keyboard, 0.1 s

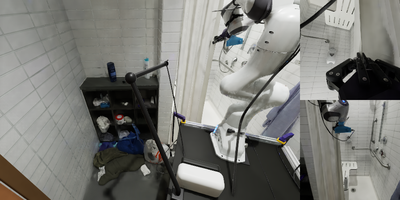R 523 264 1171, -28 62 73, -93 0 -36, 8. Camera 1121, 0 58 81, 100 0 0

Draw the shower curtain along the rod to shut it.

> d13 w1 x8
